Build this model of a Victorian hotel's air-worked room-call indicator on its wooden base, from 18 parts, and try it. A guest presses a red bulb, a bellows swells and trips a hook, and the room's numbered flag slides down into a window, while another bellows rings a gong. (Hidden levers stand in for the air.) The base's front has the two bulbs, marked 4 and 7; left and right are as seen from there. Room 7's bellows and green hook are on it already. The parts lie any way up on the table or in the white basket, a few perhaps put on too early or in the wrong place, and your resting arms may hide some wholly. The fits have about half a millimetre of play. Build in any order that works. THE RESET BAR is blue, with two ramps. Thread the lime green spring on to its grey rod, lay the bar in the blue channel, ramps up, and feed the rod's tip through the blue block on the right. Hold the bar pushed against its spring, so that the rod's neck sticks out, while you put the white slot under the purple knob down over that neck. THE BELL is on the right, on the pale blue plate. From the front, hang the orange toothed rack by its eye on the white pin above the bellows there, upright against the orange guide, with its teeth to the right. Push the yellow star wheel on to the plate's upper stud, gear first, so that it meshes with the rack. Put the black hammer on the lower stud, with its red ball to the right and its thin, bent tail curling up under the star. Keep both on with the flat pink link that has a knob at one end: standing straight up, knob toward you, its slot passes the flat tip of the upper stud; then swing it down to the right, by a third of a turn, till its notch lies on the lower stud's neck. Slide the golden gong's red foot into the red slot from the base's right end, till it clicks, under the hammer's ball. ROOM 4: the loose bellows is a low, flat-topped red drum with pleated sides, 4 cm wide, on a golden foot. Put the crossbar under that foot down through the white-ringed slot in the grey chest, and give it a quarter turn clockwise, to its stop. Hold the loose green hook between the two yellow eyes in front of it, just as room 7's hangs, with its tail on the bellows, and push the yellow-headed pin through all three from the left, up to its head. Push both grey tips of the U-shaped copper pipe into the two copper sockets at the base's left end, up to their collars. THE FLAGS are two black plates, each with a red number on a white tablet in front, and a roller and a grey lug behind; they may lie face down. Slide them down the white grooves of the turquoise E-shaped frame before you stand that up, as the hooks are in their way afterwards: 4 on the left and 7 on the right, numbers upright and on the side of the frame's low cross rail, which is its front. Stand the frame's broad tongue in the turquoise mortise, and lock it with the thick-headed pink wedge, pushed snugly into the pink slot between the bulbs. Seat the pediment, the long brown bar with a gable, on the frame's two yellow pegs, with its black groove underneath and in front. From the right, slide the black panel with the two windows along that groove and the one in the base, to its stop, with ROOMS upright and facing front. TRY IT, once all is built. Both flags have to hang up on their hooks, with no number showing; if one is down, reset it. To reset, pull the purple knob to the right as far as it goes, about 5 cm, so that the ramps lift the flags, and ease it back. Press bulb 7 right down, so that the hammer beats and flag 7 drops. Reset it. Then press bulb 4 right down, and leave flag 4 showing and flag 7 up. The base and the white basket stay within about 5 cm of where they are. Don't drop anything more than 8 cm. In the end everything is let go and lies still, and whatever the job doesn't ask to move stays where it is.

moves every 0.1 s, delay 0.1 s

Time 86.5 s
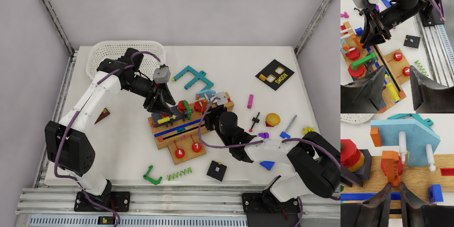C559 R532714383466528590594503534016 L502675362592533477481485403040

R495491505
R494491507
R494493509
R495497509
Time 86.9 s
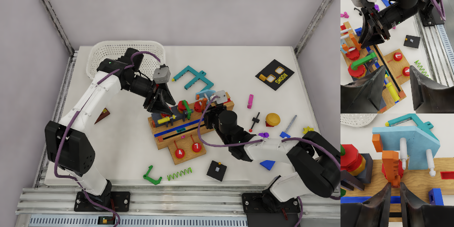C559 R531712385466526590594504534016 L502675362592533477481485403040

R495499509
R496499507
R496499508
R497500508
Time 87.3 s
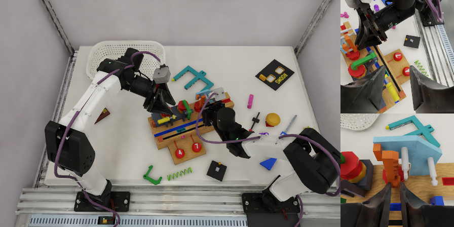C559 R530712387466526590594504534016 L502675362592533477481485403040

R497499507
R497500508
R497499508
R497499507
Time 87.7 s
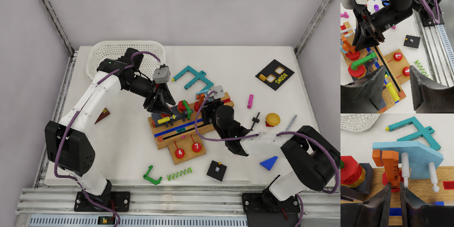C559 R529712389466527590594504534016 L502675362592533477481485403040

R498500505
R499500503
R500500500
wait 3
R500500500500500500530
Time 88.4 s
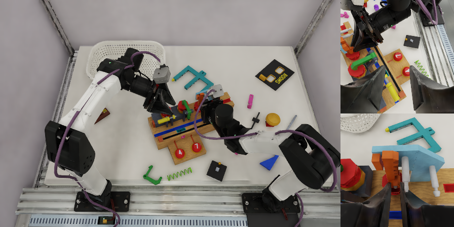C559 R529712390466527590594504534016 L502675362592533477481485403040

R500500500500500500530
R500500500500500500526
hold
hold
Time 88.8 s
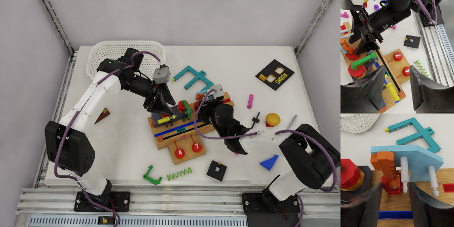C559 R529712390466527590594504534045 L502675362592533477481485403040

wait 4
R500500495
R501500491
R505499483499500499500
R511499477498501499500
R517500464496502497500
R522502456495503496500
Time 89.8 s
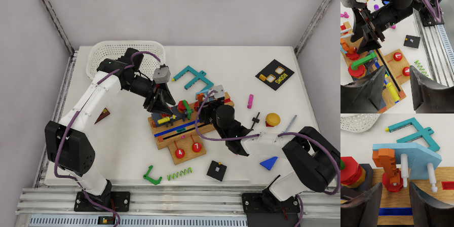C559 R531710386466526590594504534045 L502675362592533477481485403040

R533511447488505492500
R543520442482506488500
R560529460474513486500
R573539476468519483500
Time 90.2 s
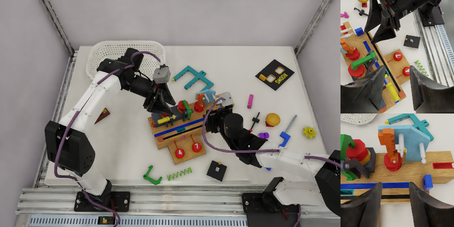C559 R538705373468532589595503532045 L502675362592533477481485403040

R583550489461524482500
R585546494458526485500
R580537487456525492500
R577532479455524496500
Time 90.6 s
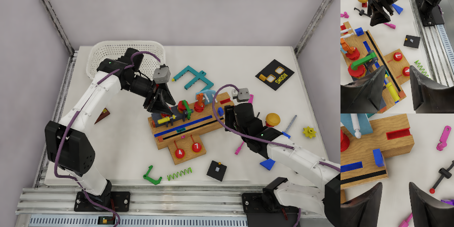C559 R564716376500563578600495504045 L502675362592533477481485403040

R573524469455525502500
R568517462455525506500
R562510456457526512500
R557504453458527515500
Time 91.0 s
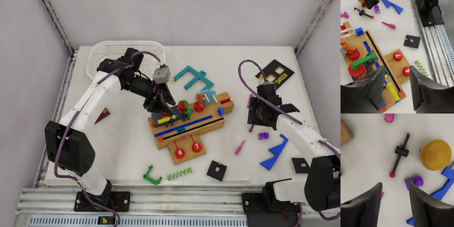C559 R590719374517587546597494476045 L502675362592533477481485403040

R554501454462527519500
R551498456466527522500
R544510464474523520500
R537521471480519518500
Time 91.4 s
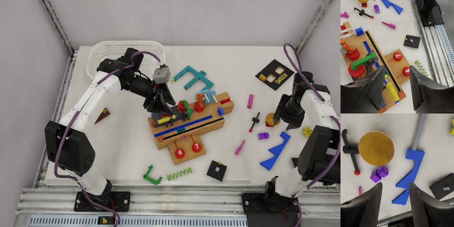C559 R612719367512598516584499445045 L502675362592533477481485403040

R514528473485511514500
R498529475488505511500
R489517481492501508500
R487511483494500506500
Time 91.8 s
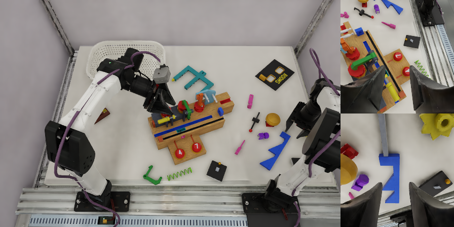C559 R618727363504600505578500437045 L502675362592533477481485403040

R488508484494499505500
R489507484494500505500
R489507483494500505500
R489507483494500505500
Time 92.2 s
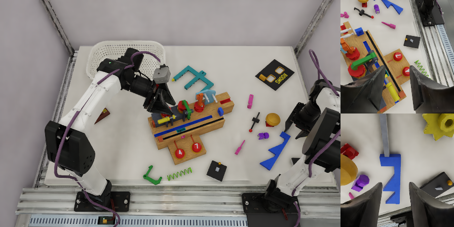C559 R618727363503600505578501437045 L502675362592533477481485403040

R491505485494500504500
R493502489495500503500
R496500493497500502500
R497500495
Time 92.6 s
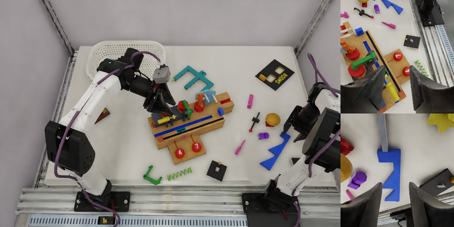C559 R616728360501600502578501437045 L502675362592533477481485403040

R498500497
hold
hold
hold
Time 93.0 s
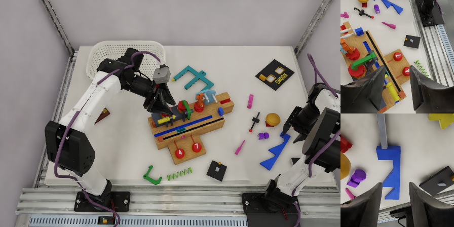C559 R616728359500600501578501437045 L502675362592533477481485403040

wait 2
R502509504501499499500
R503517507502499498500
R503523505
R503524506501499498500
R504520507
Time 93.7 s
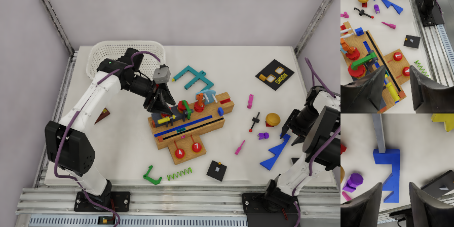C559 R615734358498600498578500437045 L502675362592533477481485403040

R504517507502499498500
R503512506
R503507506
R502503506502499498500
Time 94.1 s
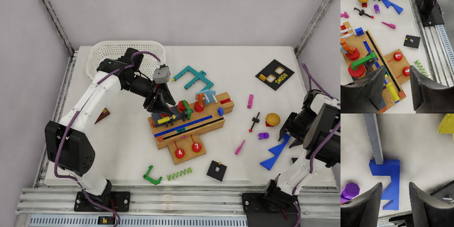C559 R615738358498600498578500437045 L502675362592533477481485403040

R503502506
R502502505
R502502505
R502501505
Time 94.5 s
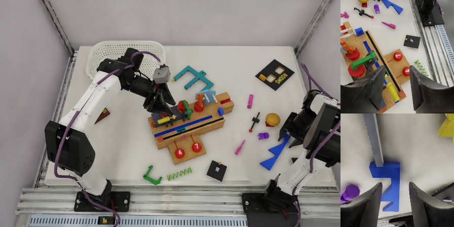C559 R615738359499600499578500437045 L502675362592533477481485403040

R502500503
R501500502500500499493
R501500501500500499493
R501499501500500499495
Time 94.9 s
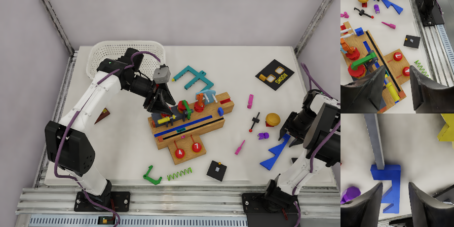C559 R616739359499600500578501437038 L502675362592533477481485403040

hold
hold
hold
R500499501500500500462
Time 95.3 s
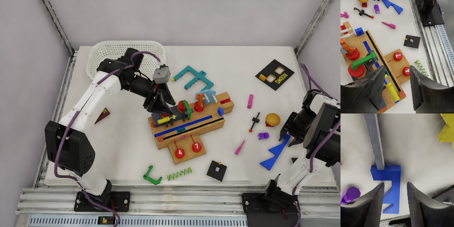C559 R616739359500600500578500437038 L502675362592533477481485403040

R500499500500500500462
R500499501500500500476
R500499501500500500489
R500499501500500500489
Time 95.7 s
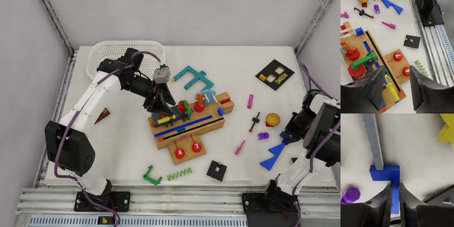C559 R616739359500600499578500438012 L502675362592533477481485403040

R500499501500500500489
hold
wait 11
R499494498 L500493500500497502500
R498489497499501501490 L500487500499494504500
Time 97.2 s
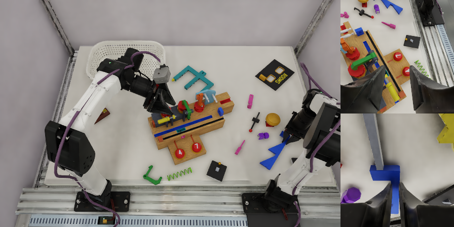C559 R616739360500600500578500438012 L502675362592533477481484403040

R496478498500501500490 L499475501502486504500
R495468500501502498490 L498463501507480503500
R486457505507504494490 L497457496510474497500
R478448510513505491490 L495460493510470492500
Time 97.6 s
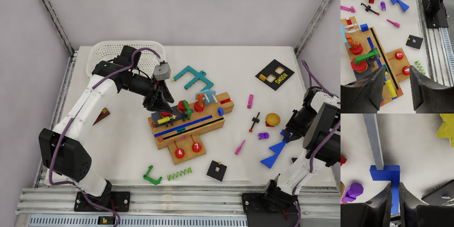C559 R615734361501600500578499438012 L501669361593536491496487401040

R463445515522506488490 L492480493506469487500
R452448518528507487490 L491493496503470484500
R440456516533508492490 L491505499502474482500
R434466513537508497490 L492507502502477481500
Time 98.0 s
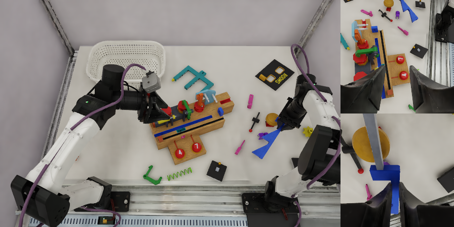C559 R600716367512596526580506440012 L496670353595527517521487403040

R433470514539509504490 L493507504504481481500
R433468519542509510490 L494505504505484482500
R433463522543509518490 L496504505505487483500
R433460522543508524490 L498504504506488484500
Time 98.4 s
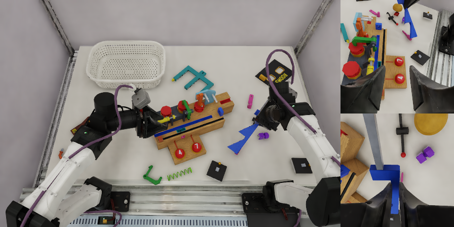C559 R576706368507581558580530448012 L494679350594515530532481407040

R432455520541507531490 L500502506506489485500
R431450518539505537490 L501501507507489486500
R433448513535502541490 L508499507505493489500
R435448509532500544490 L513501506504495493500
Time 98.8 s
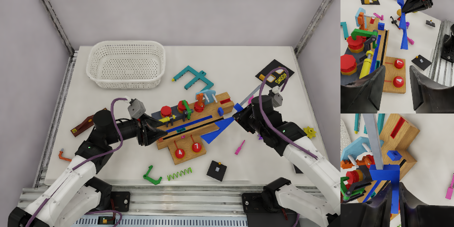C559 R553697369485557581567565466012 L494686350593506536537477410040

R444453504527499541490 L511496506503496495500
R452457501523498539490 L506493507504496496500
R466467500517498531490 L500491508504495496500
R477475499513499525490 L499490508504496497500
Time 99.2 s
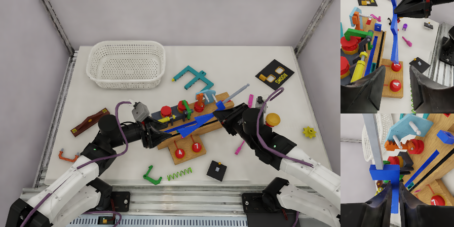C559 R536690367466536587546587482012 L497687349593504536536476410040

R488479500510500518490 L499493507504496497500
R495483501508501513490 L499493506503496498500
R500486503506502510490 L499494506503497498500
R501489503506502508490 L500496504
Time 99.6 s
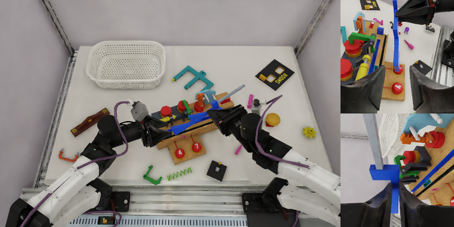C559 R533687367461528588537592487012 L497686350592502538538478410040

R502492502505502507490 L500497502
R502493502505502506490
R502492501504501505490
R501489502504501504490 L500502499
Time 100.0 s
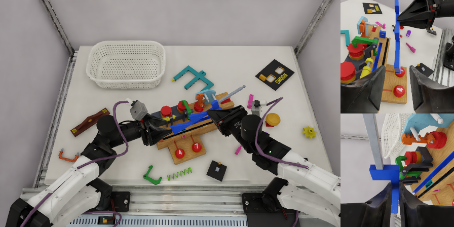C559 R533688367461526589534593488012 L497684351592500539538479410040

R500489502503501503490 L500502499
R500495501 L500502499
L500502499
L500502499
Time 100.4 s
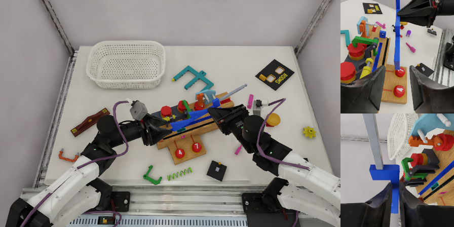C559 R533685368462522590531595490012 L497684351592500539538479410040

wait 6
L507499505500499500500
L514497510501498500500
L519497512
L520491513503498499500
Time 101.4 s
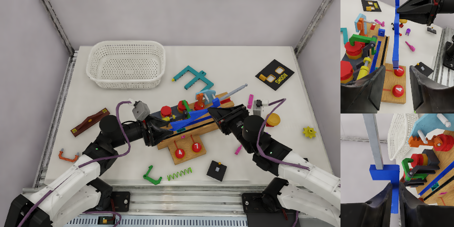C559 R533685368462522590531595490012 L500689351592505538538476411040

L518483514505498497500
L517473513507499495500
L513471511508499495500
L509473509508499495500
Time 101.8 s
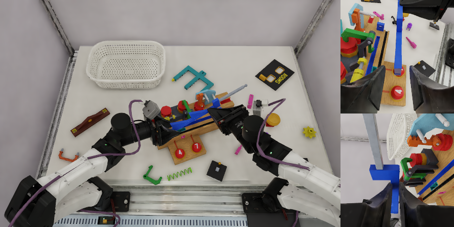C559 R533685367462523590531594490012 L504691353592508538539475411040

L505474506507499495500
L504475506507500495500
L504476505506500496500
L504476505506500496500
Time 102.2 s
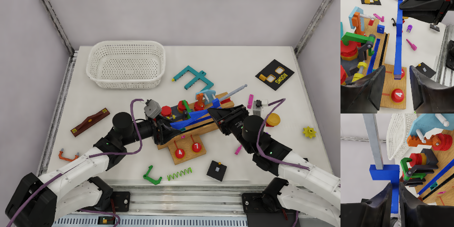C559 R533685367462523590531594490012 L505690354592507539539476411040

L503479505506500496500
L502487502504500497500
L501496501
hold
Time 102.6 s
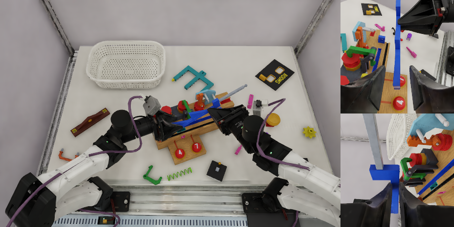C559 R533685367462523590531594490012 L506684355592501539538479410040

hold
hold
hold
L500501499500500501460
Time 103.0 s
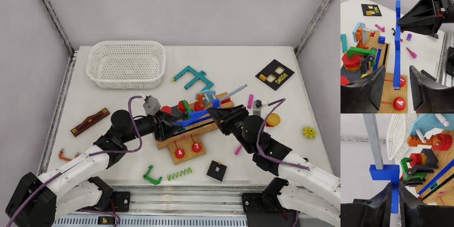C559 R533685367462523590531594490012 L506685355592501539538479410040

L500501499500500501460
L500501499500500500474
L500501499500500500492
L499501500500500501492
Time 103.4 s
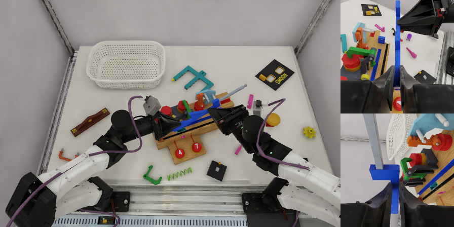C559 R533685367462523590531594490012 L506685355592501539538479410009

L499501500500500501492
hold
hold
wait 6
R500499501501500501520 L497499503499498501492
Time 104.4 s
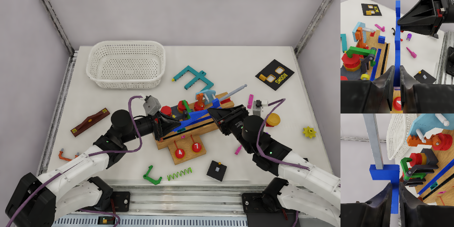C559 R533685367462523590531594489012 L506684355592502539538479410009

R500499501501500500520 L494497507497497502492
R500499501501500500518 L491488511497495502492
L488477515497494500492
R504502496499500499500 L484462520499492499492
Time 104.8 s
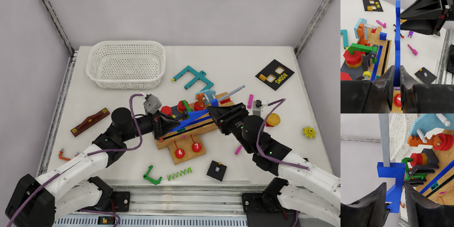C559 R533685368462522590531595490031 L504683357591506541541478412009

R507504492498501498500 L480455521499491499492
R512505483497502496500 L478451521499490499492
R517507476496503495500 L477451519499490499492
R521510467495504493500 L479458515499491499492
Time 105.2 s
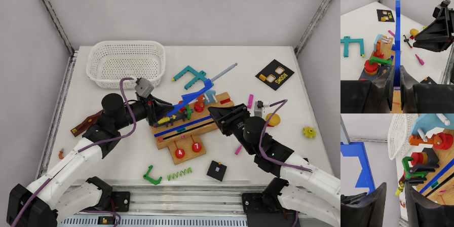C559 R534683364461521590531595491031 L498667364586504550550479416009

R524514463493506491500 L481465513499492499492
R509521453494496481500 L486475509499494498492
R494526447496486472500 L490480508499496498492
R484530452499479464500 L494488505499497498492
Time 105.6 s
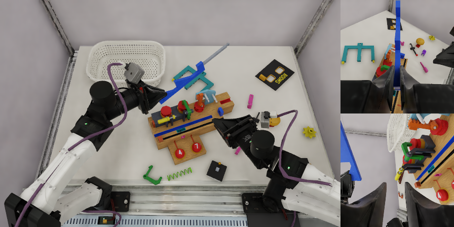C559 R534682349456525586537593492031 L493657367583503556555480419009

R482537461501475457500 L497492504
R485546472503474453505 L499496503
R485549476505472452505 L499497503
R485548475504467454506 L499496503
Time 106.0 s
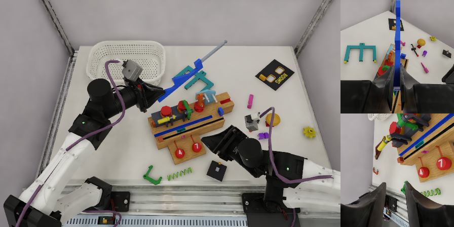C559 R526691339449542575569572507035 L493656368582504557556479420009

R484545474503464456500 L500495503
R486542478503463458505 L500495503
R488541479502461459500 L500495503
R489539480501459460505 L500495503
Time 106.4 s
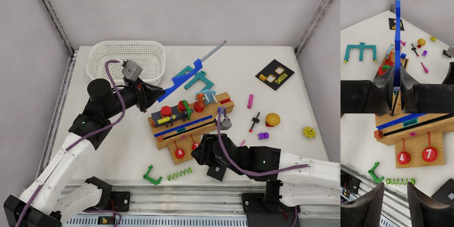C559 R519704334449563559586539533041 L493656368582504557556479420009

R491538481500458461500 L500495502
R492536483499457462506 L501495501
R494533485498456463500 L501496500
R495528486497454464506 L501497500
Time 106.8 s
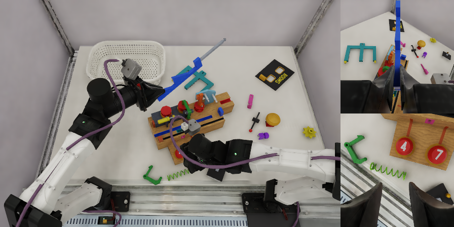C559 R512714331456580540576510564047 L493655368582502558557478421009

R496525487496453465500
R497519487495452466500
R499516488494452467500
R500510486494451468500
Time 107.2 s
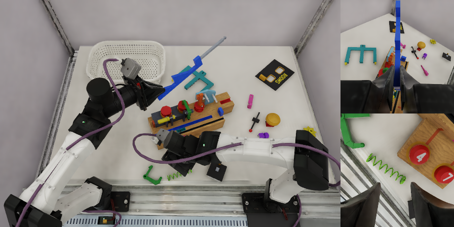C559 R505720331468592523544493590050 L493655369582502558557478420009

R501505484493450469500
R501500481493450470500
R502498480492450471500
R500505478493457475500
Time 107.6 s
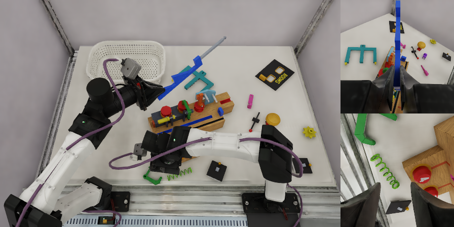C559 R496721329482598510499489599050 L493655369582502558557478420009

R499513477494463480500
R512523478494474482500
R523528482494484484500
R525519488495491487500
